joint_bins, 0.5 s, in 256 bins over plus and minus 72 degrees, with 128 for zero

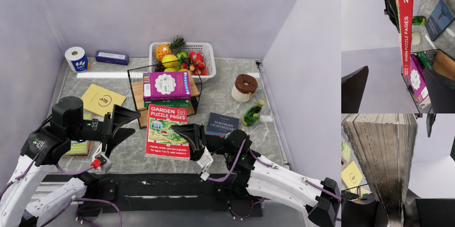R joints 54 42 24 29 -33 -71, 123 -27 337, 3 98 19, 20 -19 96, 15. L joints -32 43 67 -50 55 105, 119 99 388, 0 -97 -26, -11 26 -96, 89. Camera -187 9 973, 51 -3 -86, -2 -100 3

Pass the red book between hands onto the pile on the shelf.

128 128 128 128 128 128 0 128 129 129 126 128 128 253
